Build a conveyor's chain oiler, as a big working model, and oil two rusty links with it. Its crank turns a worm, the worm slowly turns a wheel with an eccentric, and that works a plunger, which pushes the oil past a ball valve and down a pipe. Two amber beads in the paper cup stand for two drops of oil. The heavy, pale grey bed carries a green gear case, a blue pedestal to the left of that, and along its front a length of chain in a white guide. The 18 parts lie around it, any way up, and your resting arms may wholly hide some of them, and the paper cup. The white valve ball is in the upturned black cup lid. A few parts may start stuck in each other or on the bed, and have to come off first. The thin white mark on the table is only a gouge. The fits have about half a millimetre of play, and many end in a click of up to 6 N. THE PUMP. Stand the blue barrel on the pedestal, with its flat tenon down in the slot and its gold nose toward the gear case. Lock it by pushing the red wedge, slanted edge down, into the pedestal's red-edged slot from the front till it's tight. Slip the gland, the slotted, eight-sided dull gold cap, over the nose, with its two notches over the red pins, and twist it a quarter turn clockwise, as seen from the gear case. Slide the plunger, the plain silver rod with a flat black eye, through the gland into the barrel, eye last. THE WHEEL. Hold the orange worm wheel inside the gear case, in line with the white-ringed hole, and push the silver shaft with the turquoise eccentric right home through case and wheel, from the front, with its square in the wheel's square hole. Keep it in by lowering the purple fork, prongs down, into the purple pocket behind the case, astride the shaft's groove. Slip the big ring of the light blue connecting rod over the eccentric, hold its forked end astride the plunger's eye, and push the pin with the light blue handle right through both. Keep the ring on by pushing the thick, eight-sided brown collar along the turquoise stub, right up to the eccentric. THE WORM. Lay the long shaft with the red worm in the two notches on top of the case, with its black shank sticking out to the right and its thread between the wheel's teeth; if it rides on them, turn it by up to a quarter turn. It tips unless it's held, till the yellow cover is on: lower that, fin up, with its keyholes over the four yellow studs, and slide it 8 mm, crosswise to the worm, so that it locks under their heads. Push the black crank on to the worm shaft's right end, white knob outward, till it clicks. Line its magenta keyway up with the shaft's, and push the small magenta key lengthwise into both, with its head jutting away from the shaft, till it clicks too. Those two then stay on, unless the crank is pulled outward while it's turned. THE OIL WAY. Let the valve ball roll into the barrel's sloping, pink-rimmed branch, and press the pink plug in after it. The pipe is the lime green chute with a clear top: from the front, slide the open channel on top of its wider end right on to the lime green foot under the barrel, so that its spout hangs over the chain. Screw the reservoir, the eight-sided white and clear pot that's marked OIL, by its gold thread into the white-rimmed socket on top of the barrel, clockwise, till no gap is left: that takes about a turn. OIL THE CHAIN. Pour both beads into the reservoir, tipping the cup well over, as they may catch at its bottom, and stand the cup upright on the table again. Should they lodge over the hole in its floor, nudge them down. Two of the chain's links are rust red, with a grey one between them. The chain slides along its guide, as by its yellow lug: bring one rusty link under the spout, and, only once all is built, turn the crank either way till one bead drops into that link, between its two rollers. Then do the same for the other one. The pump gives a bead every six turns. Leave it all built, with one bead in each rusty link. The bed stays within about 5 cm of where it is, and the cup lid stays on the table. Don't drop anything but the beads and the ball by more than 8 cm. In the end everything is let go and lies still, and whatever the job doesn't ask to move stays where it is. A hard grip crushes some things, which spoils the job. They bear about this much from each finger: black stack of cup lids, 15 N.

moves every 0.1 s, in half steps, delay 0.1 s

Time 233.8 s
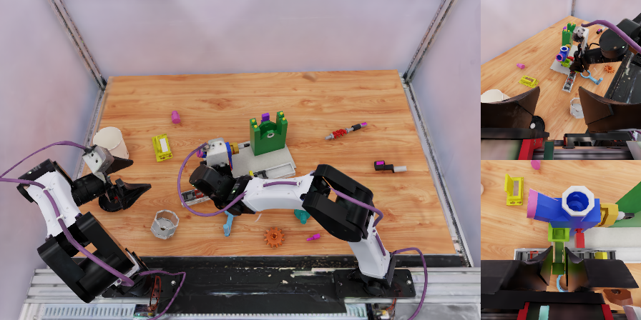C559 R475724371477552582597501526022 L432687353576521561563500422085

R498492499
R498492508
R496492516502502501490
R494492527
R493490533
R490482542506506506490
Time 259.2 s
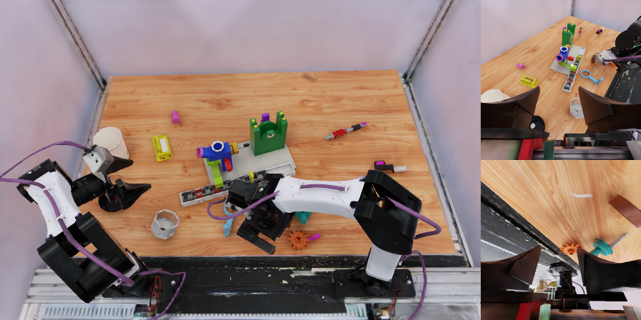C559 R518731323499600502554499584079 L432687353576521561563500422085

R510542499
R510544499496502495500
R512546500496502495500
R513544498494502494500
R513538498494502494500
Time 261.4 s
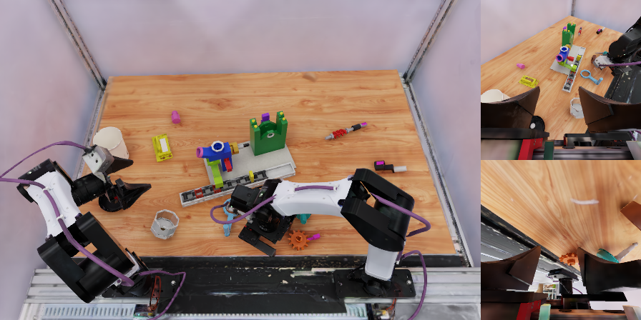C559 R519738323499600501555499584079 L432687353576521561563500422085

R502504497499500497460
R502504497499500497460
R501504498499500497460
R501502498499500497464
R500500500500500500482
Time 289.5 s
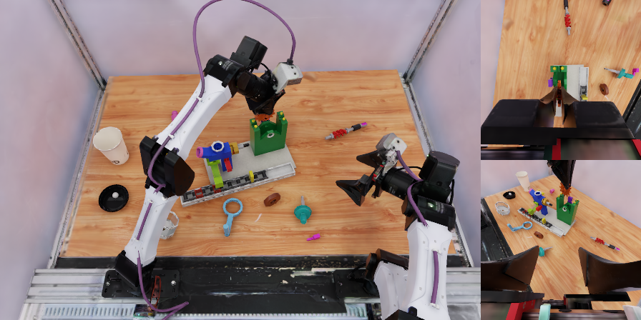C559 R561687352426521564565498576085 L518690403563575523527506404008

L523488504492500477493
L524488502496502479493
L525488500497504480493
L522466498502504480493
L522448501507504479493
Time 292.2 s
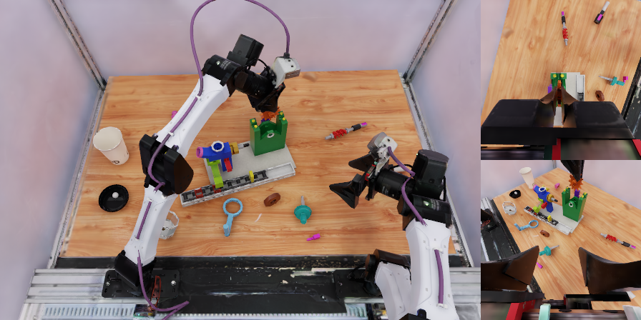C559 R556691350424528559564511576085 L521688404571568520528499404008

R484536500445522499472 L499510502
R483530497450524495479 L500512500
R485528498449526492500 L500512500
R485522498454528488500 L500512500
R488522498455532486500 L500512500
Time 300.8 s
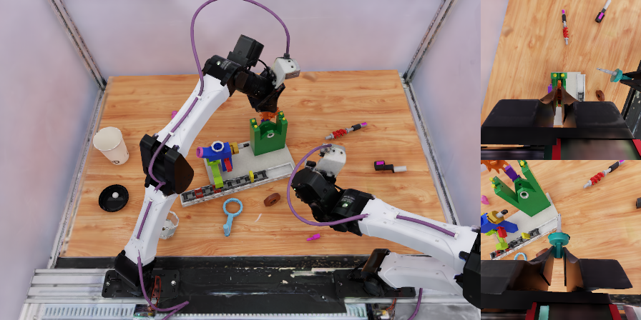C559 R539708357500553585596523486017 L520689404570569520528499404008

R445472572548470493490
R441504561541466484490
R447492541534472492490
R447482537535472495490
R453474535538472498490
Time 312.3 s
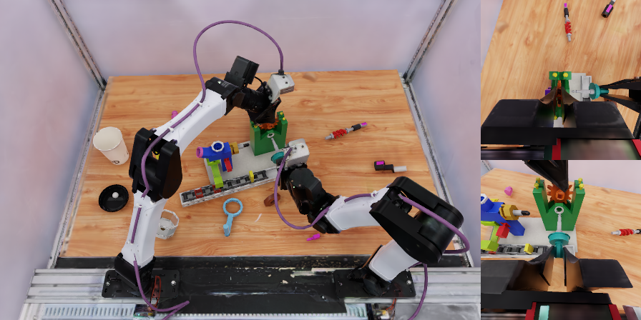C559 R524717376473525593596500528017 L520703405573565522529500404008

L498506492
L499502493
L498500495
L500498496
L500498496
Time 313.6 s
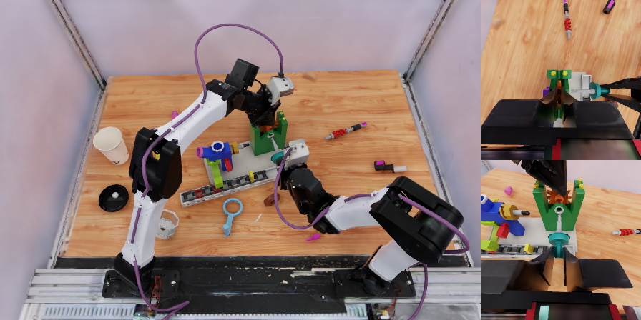C559 R524717376473525593596500528017 L520706404572566521529499404008

L504504498
L504498498
L504494498
L505492496
L505492496
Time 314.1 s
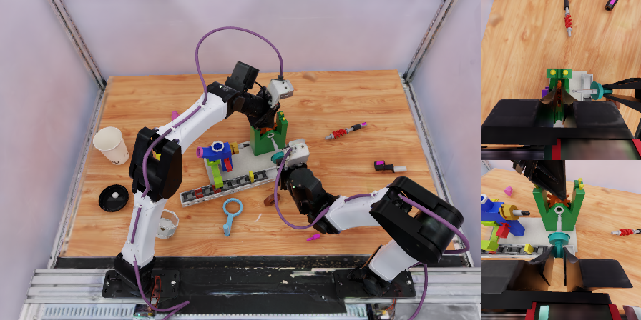C559 R524717376473525593596500528017 L520707404572566521529499404008

L505492496
L505490496
L504490498
L504488498
L504490498
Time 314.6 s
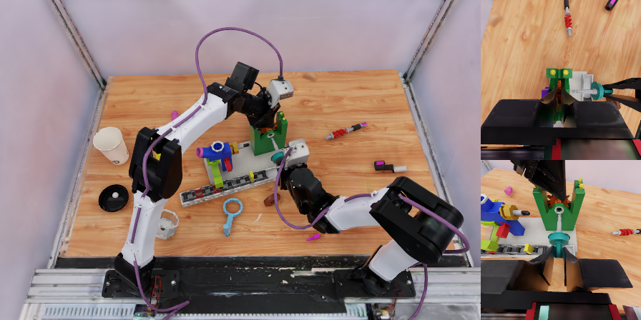C559 R524717376473525593596500528017 L520708404572566522529499404008

L504492498
L504494498
L504498498
L504500498
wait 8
L503506499
L503512499
L501512498
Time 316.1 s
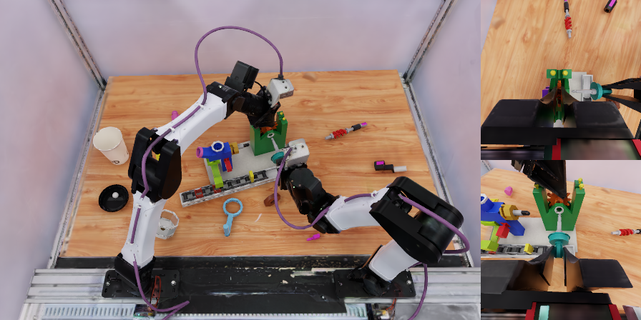C559 R524717376473525593596500528017 L520706404573565522529500404008

L501518498
L499526497
L497524498
L495522497
L495518497
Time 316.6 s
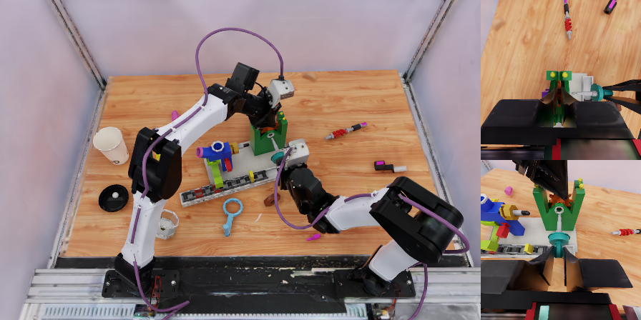C559 R524717376473525593596500528017 L521707405573564523529500404008

L496518495
L496516495
L495516497
L495514497
L495512497
L496512495
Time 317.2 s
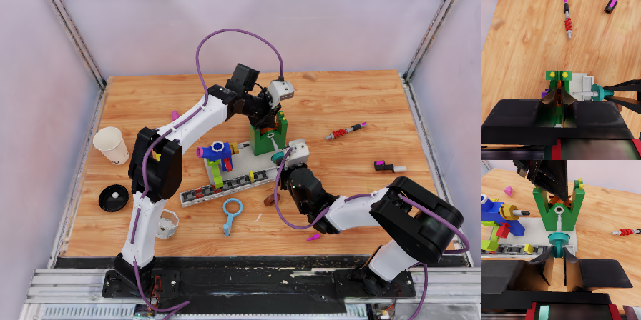C559 R524717376473525593596500528017 L521708405573564523529500404008

L496510495
L495508497
L496508495
L498506496
L498506496
L495506497
L497506498
L497506498
L498506496
L498506496
L497506498
L498504496
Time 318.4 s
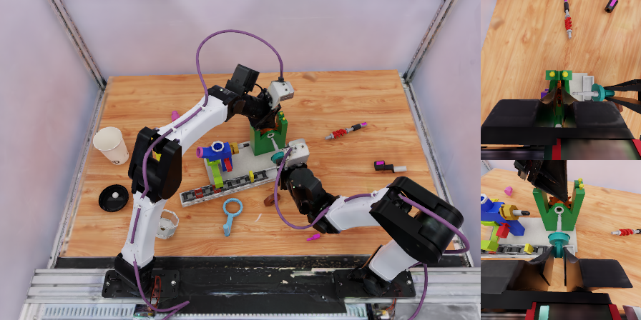C559 R524717376473525593596500528017 L520709404573564523529500404008

L499504497
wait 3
R500498500498498508490
R497496501496498516490
R496496502494498522490
R496494502493500528490
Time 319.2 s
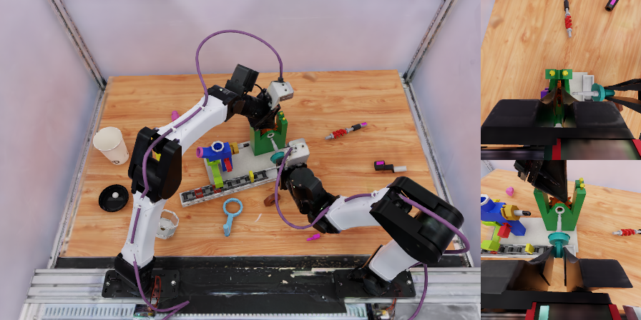C559 R523716376472525593596502529017 L520709404573565522529500404008

R495494502492500530490
R493494501491498532490
R494496499491498532490
R494496499491498532490
R495498497493498524490
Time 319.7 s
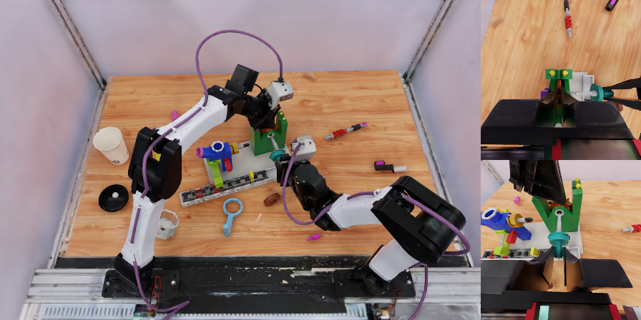C559 R523716377469524592595517528017 L520709404573565522529500404008

R496498495495498518490
R496498495499498511490
R498500495498498508490
R500500496499498506490
R502502497
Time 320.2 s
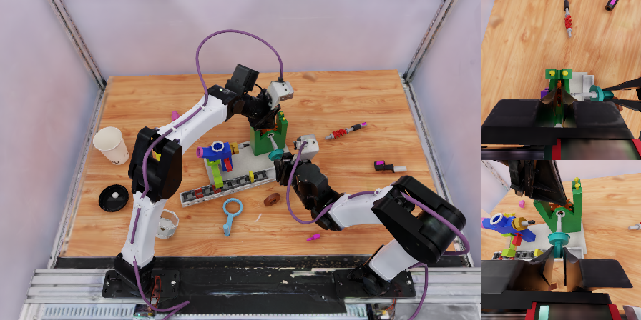C559 R522715377467524591593524528017 L520709404573565522529500404008

hold
hold
hold
R496496507
R496498516
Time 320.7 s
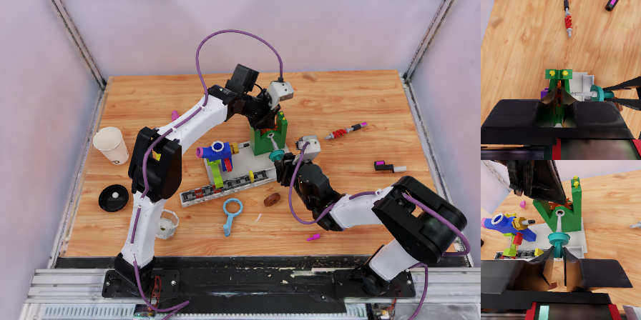C559 R522715377466523591592527528017 L520709404573565522529500404008

R494500522
R491500527
R487498527
R482494529
R480490532
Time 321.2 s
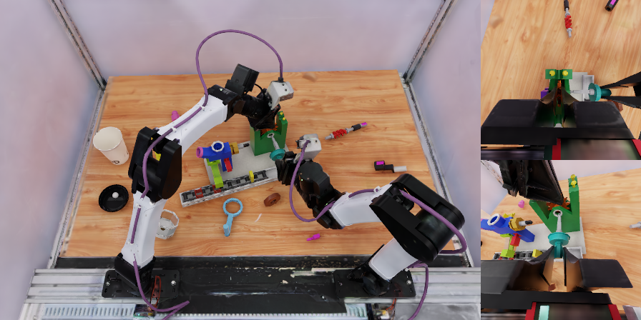C559 R523716378466524591592527527017 L520709404573565522529500404008

R482492531
R485494526
R486494520
R488494516
R488494516
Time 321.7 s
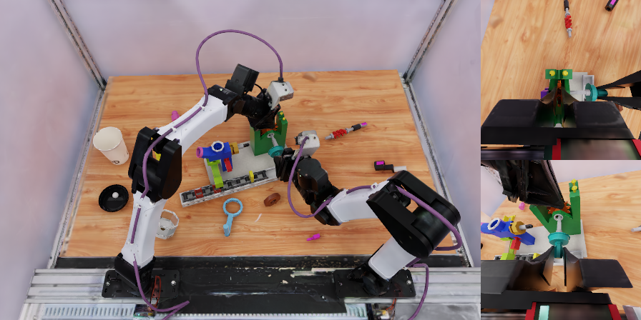C559 R522716381466524591592528527017 L520709404573565522529500404008

R488496516
R488496516
R490496513
R496500507
hold
hold
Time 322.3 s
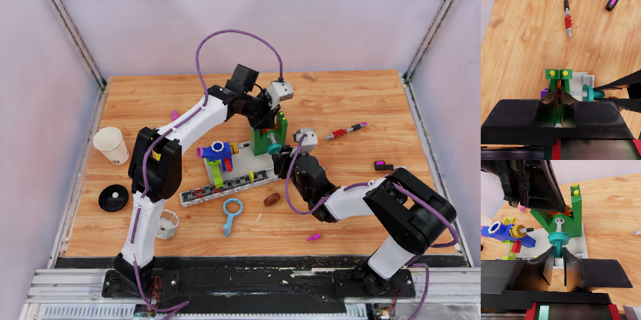C559 R521715383466523591592528527017 L520709404573565522529500404008

hold
R495500509
R494500519
R491500525
R492500523
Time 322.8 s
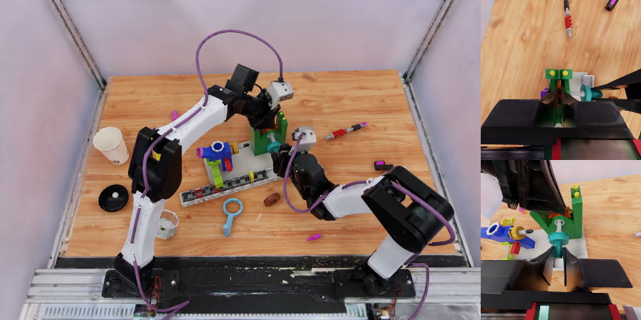C559 R520715385467523591593527527017 L520709404573565522529500404008

R494500519
R494498515
R493500517
R493498517
R494498515
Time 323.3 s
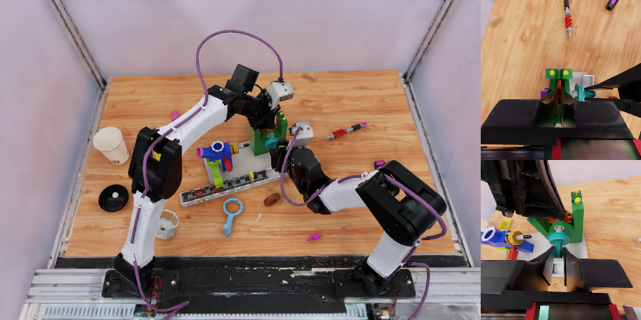C559 R519715388467524591593526527017 L520709404573565522529500404008

R495498513
R495498513
R494498510
R495496509
R496498507
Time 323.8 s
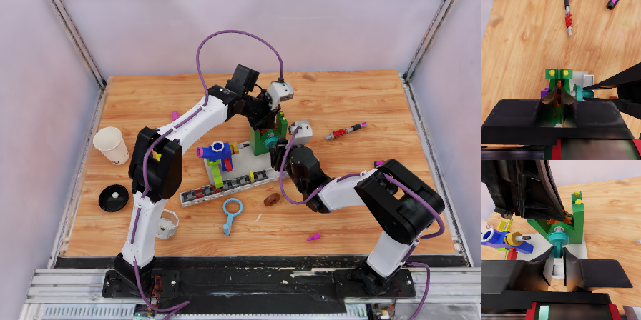C559 R519716389467524591593526527017 L520709404572565522529501404008

R497498505
R496498502
hold
hold
hold
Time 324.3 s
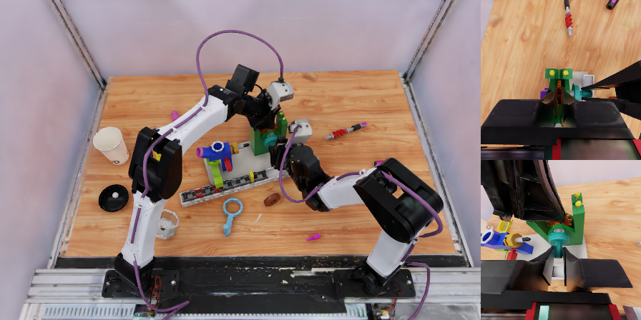C559 R519716390467524591593526527017 L520709404572565522529500404008

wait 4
L500500500500502500514
L500498500500502500507
L500500500500502500506
hold
hold
hold
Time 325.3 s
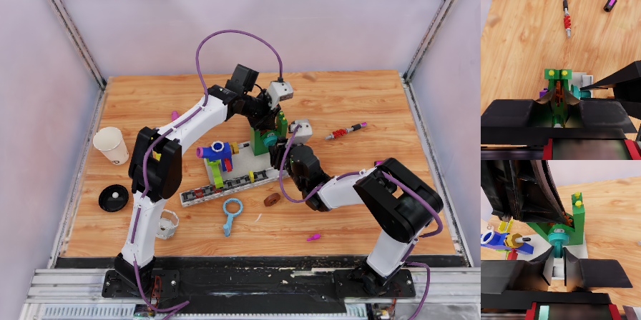C559 R519716390466524591592527527017 L520709404573565521529498404014

hold
L498488503
L498474503503500502500
L496452502
L496434502
L489436515504498505508
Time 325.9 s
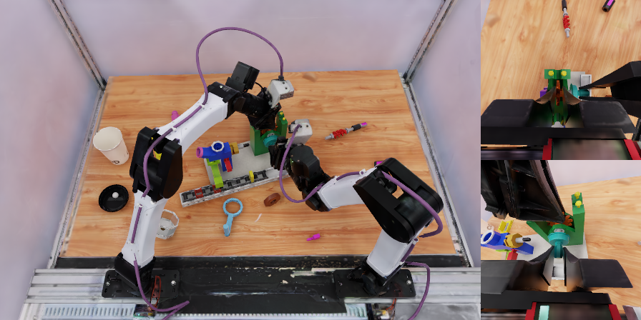C559 R519716390466524591592527527017 L520707404573566520529497404014

L484438523506498506508
L482450531508496507506
L469476542510494510500
L466496543510492510500
L464500548512492511500
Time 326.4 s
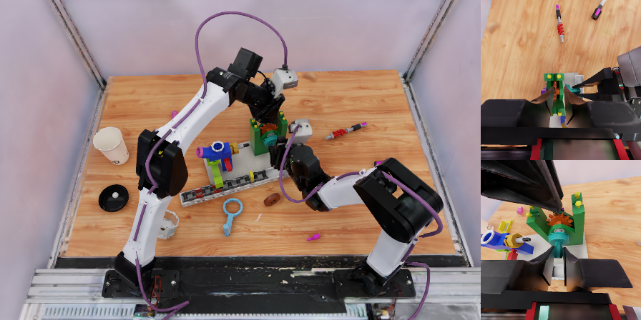C559 R519716390466524591592527527017 L522699402573567514526492404021

L465494554517492510500
L465488563520492509500
L463488566520492509500
L461490565520492509500
L461492561521492507500
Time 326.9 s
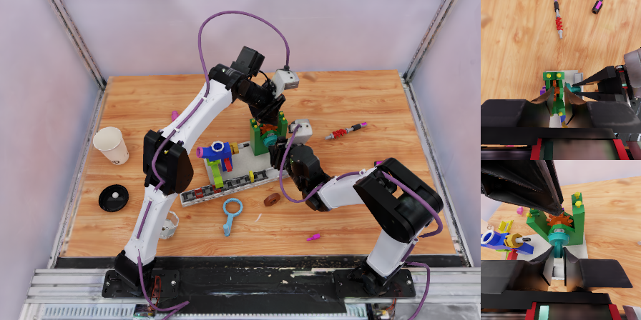C559 R519716390466524591592527527017 L521700403571570511525490404021

L463492553521492507500
L468486553522492506500
L470486552523490504500
L470484554523490504500
L473484551523490504500
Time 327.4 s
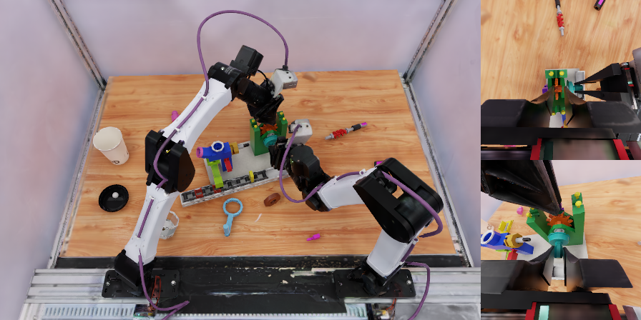C559 R519716390466524591592527527017 L520701404570571511525490404021

L478486543519492504500
L489486528514494503500
L498488512508496502500
L502488504
L504488500
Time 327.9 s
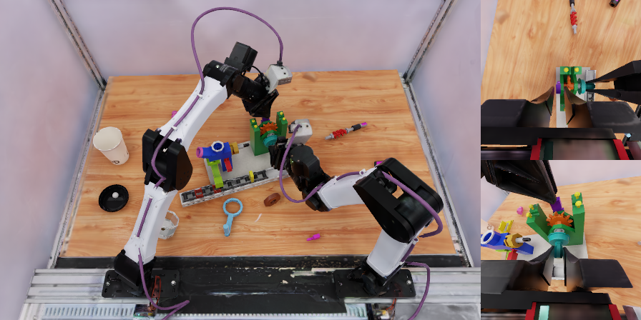C559 R519716390466524591592527527017 L516701410567572519529499404021

L504488498
L504488498
L504488498
L501488498
L501490498
L501492498
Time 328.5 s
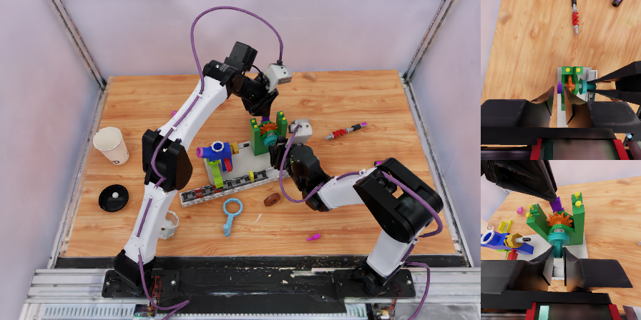C559 R519716390466524591592527527017 L516701411567572520529500404021

L502492497
L502492497
L500496496
L500498496
L500498496
L500498496
L500498496
L500498496
L500498496
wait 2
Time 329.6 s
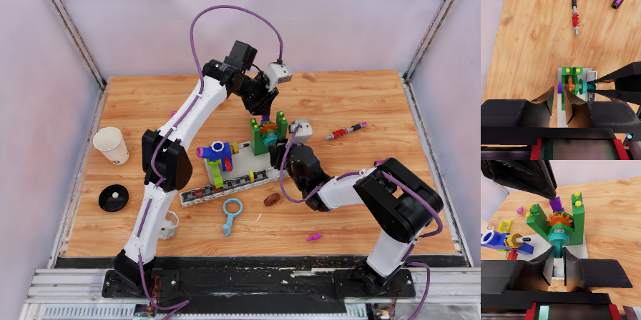C559 R519716390466524591592527527017 L516700411567571521529500404021

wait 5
L503510499
L503518499500502500500
L504524498
L505530498
L508532502
